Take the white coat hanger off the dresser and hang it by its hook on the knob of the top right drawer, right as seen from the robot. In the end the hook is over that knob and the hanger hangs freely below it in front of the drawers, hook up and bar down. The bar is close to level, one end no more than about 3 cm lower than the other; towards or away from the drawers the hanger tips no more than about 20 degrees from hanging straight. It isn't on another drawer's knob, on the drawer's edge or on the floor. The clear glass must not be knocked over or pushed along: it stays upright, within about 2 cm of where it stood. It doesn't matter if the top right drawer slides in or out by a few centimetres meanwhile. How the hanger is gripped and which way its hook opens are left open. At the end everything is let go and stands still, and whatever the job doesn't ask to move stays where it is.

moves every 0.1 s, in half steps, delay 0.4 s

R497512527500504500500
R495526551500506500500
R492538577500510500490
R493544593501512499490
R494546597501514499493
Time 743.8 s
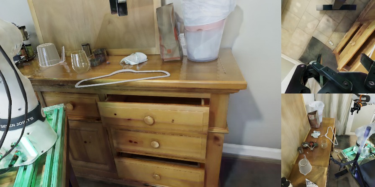C528 R486514376499600499470500595087e367446362

R497534571501512499500
R495534569501512499494
R495534575503514497494
R494540586504514499500
R494532570504512499500
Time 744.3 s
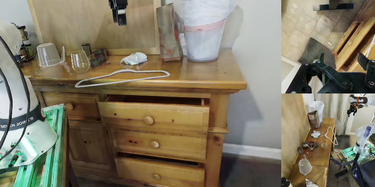C528 R484520389499600498474501597077e368445363

R495534572503512500494
R496536576501512499494
R494540589501514499500
R495534572501512499500
R494536573503512500494
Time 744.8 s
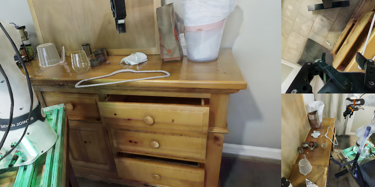C528 R483526401499600498480501598070e370444364

R493536576503512500494
R493540587503514500500
R495534572503512500500
R495536575503512500494
R496536579503514500494
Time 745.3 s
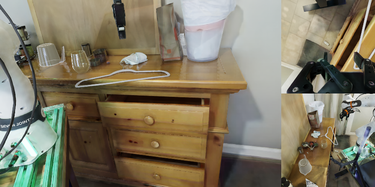C528 R481533414500600498485502599061e374442367

R494538589503514500500
R495530575503512500500
R496530579504512502494
R497530583504512502494
R497534595504514502500
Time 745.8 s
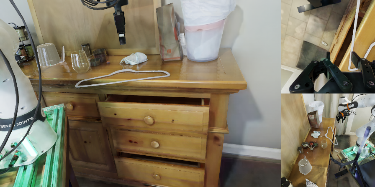C528 R480540427500600498491502600052e380440370

R499526579503512503500
R497530583503512503494
R499532588503512503494
R498536596504514502500
R499528579503512503500
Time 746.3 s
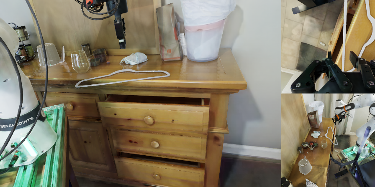C528 R478546439501600498497502600046e387439374

R500534578501512501500
R502538579500512500500
R501544588500512500500
R502536571500508500500
R505542571500508500495
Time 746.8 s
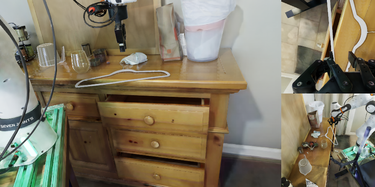C528 R476553453500600500504500600040e396438380

R507546570500508500495
R506550573499508499500
R504546567500508500500
R504542561500508500500
R506534551500506500500
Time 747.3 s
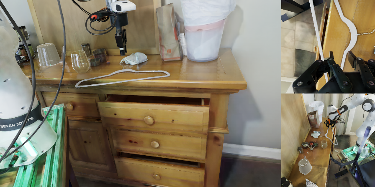C528 R475560465500600500509500600037e407439385

R506526546
R505520538499504499500
R505516533
R506512530500504497500
R507512529
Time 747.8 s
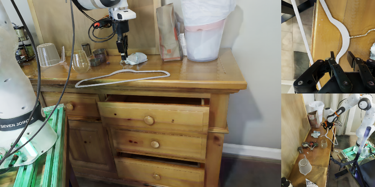C528 R474569474499600500513500599035e417441390

R506510527
R504510526
R506506522
R508504517
R509500513
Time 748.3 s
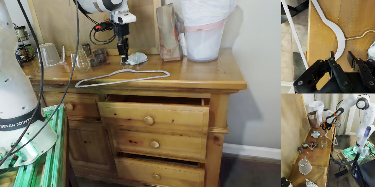C528 R474572478499600500514500599035e422443392

R509498510
R508498509
R508498509
R507498507
R503498506
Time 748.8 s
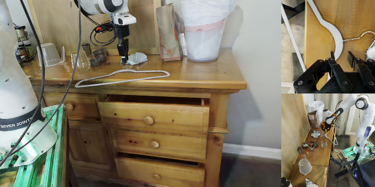C528 R474574480499600500514500599035e424444394

hold
hold
hold
hold
hold
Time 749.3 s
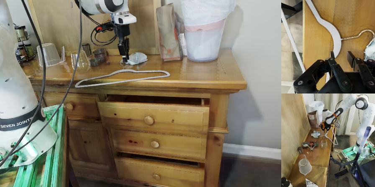C528 R475573481500600500515500599035e425444394

R497522497500502500500
R496540498
R494546500
R493550498
R493546495
R495540494
R495532494
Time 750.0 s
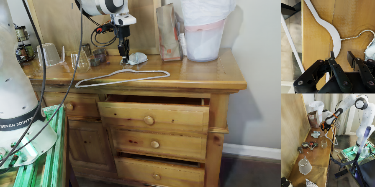C528 R475575481501600500515500599035e426445395

R495524494
R497520494
R497518494
R497520494
R497522494
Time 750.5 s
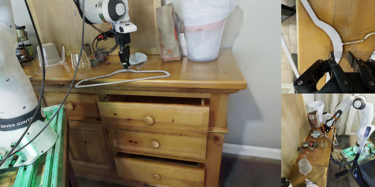C528 R474583482500600500516500599035e431447397

R496516493500500500464
R496510493500500500464
R497504494501500499468
R498504491500500500478
R498504491500500500479
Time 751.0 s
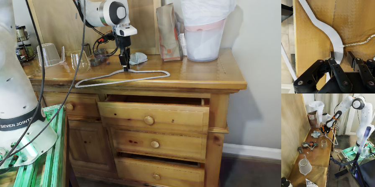C528 R474586482500600500516500599033e433449398

R498504491500500500479
R498504491
R498504491
R498504491
R498504491
R498504491
R498504491
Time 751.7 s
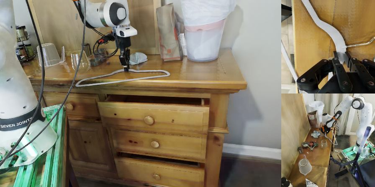C528 R474586482500600500516500599021e433449399

R498504491
R498504491
R498504491
R498504491
R498504491
R498504491
R498504491
R498504491
R498504491
R498504491
R498504491
R493492471
R485480451
R478462422499504501490
R472442404499506501490
R477432397503508500490
R484424399506508497490
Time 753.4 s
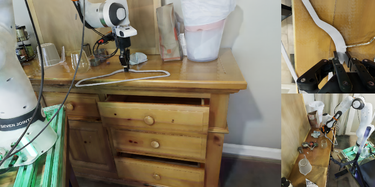C528 R474587481501600500516500599021e432448398

R485426400507510496490
R505448404516510494490
R524470408523510493490
R541490409529510493490
R534494434522504494490
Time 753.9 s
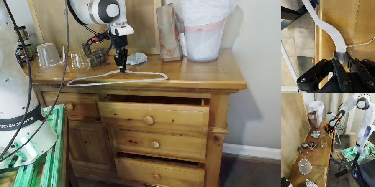C528 R471581466499600500523500597021e420442391

R538500441522504494490
R544504447524504494490
R551508443530506494490
R539504457523502495490
R540508458524502494490
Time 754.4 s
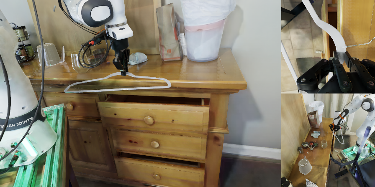C528 R475579449502599512531488594021e408439383

R544512463527502494490
R550518457531504493490
R556530452536504492490
R560538453537504490490
R558536469536504492490
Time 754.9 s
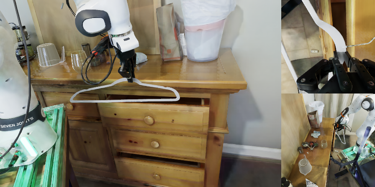C528 R483582437506596526536473589021e410438381

R559546482540502491490
R564552488544502489490
R561546496540502488490
R561556496540502485490
R558566501543502482490
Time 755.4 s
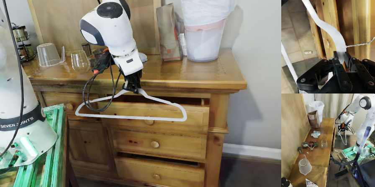C528 R489589424511590543541457580021e418440381

R553558508539502483490
R551568508539502483490
R548576511541502482490
R545572516538502482490
R540582518538504479490
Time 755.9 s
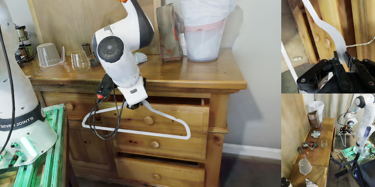C528 R492599419515577561542439567021e433445382

R537588520538504479490
R537588523538504479490
R536594522539504478490
R536596522539504478490
R536594522539506478490
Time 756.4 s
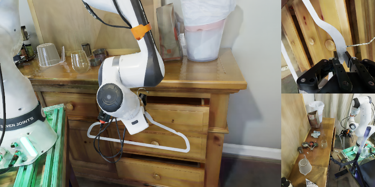C528 R491613418518562576540425552021e453458381

R534592520538506479490
R533582521535504479490
R531568523532504479490
R533552524531502480490
R533536524526502481490
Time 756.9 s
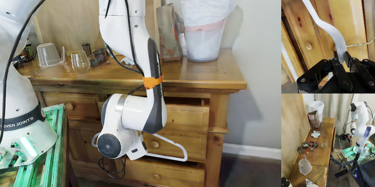C528 R490629420522545587536414535021e472480377

R536516522521502484490
R537508520519502483490
R537502520518502484490
R536500519518502484490
R533502519518504484490
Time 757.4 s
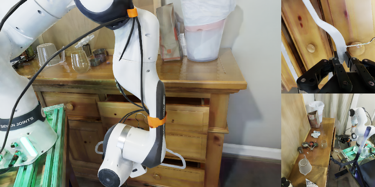C528 R488642420525533591533409524021e481501372

R532502517518504484490
R530504518519504483490
R532498517518504484490
R533492516516504485490
R535486514513504485490
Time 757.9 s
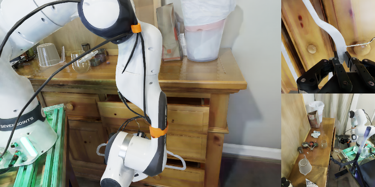C528 R489646421524528593532407520021e482508371

R536482516512504486490
R536480516511504485490
R536478516511504485490
R529482511509504489490
R518490505506504492490
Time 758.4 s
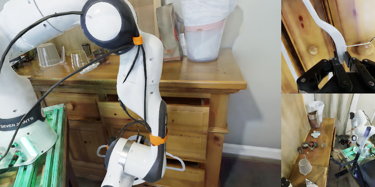C528 R488649421525525594531407517021e483513369

R507496502
hold
hold
hold
hold
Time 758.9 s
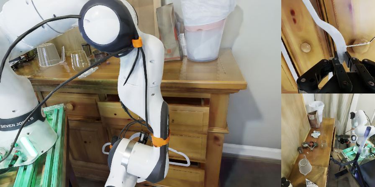C528 R493646423528519594526404512021e483513367

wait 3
R499498520499496501490
R500498538497494503490
R502498552497494503490
R504502558496494504490
R510504553494496503490
R518508546493500504490
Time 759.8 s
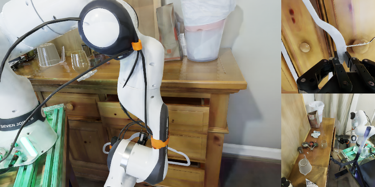C528 R492646424528518594525404511021e483514366

R524518529493502504490
R529526517494504505490
R532536503494504505490
R533542497494504508490
R526540496494504508490
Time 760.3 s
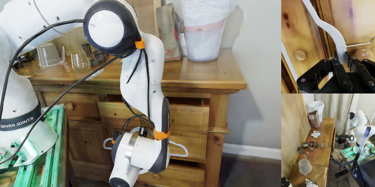C528 R492646434524516596523403511021e483514370

R523538495495504507490
R521534497495504507490
R523534495497504508490
R520530495497504508490
R519530494497504508490
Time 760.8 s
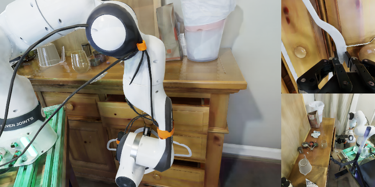C528 R496648435524518596522403512021e483516371

R516530494497504508490
R516532494495504507490
R513528494495504507490
R512524495495504507490
R510520493497504508490
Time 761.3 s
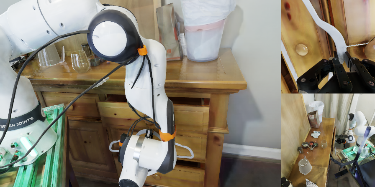C528 R499651435524517596522403512021e483519371

R509516495497504508490
R507514496495504507490
R504508499
R501504501
hold
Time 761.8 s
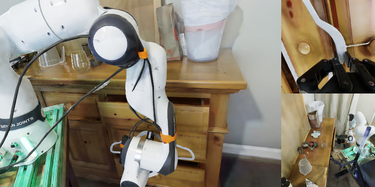C528 R500654434524518595523404512021e483521371

hold
hold
hold
hold
hold
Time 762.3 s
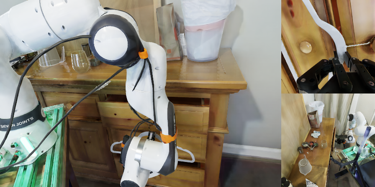C528 R501655434525519595526404513021e483521372

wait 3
R500502497500500500529
R500502497500500500529
R500502497500500500529
R499494501503500500520
R497492506504498499510
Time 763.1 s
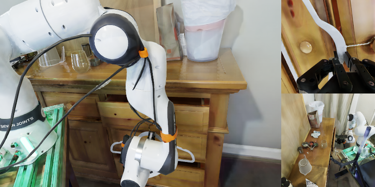C528 R501655434525520595526404513021e483521373

R498492507
R498492507
R497492506
R498492504
R498494504
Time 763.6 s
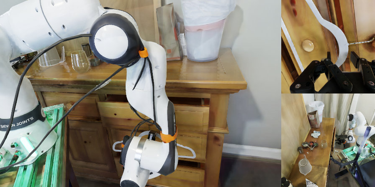C528 R501656433525522594526405515050e483521373

R497496503
R496498501
hold
R494500478500500500508
R489500458500500500508
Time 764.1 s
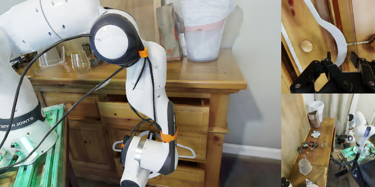C528 R501655434525521595526404514050e483521373

R485494436500502500522
R482490424500502500517
R482486424501504501513
R485484438
R487482453501504499513
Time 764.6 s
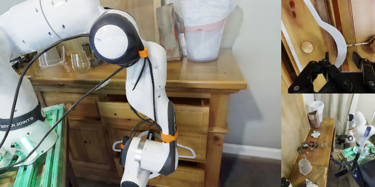C528 R500655432524520595526404514059e483521372

R488482463500502500513
R489482470499502499510
R490482471
R491480473
R491480473
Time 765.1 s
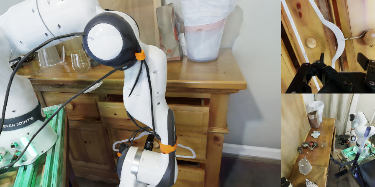C528 R497654421524520595527404513082e483521367

R493480471
R493480474
R495482480
R498484486
R496486490
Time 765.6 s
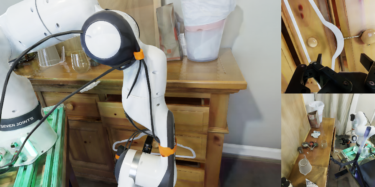C528 R496653417524520595527405513087e483520365

R498486491
R498486491
R498488491
R499490493
R499494496
hold
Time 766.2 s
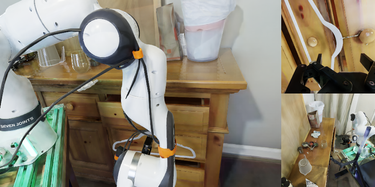C528 R496653416524520595527405513087e483519364

hold
hold
R500504503
R501504501
R501504501
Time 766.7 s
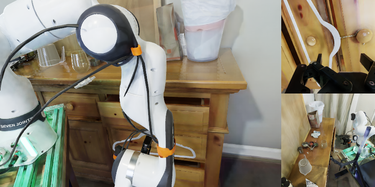C528 R495651414525520595526404513087e482517363

R501504501
R501504501
R501504501
R501504501
hold
R501504501
hold
R501504501
R500504503
R499504501
R499504501
R499504501
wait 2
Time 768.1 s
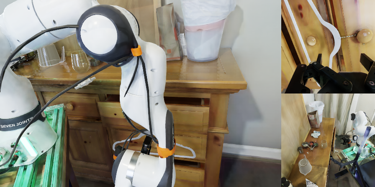C528 R495651415525520595526404513087e482518363

done
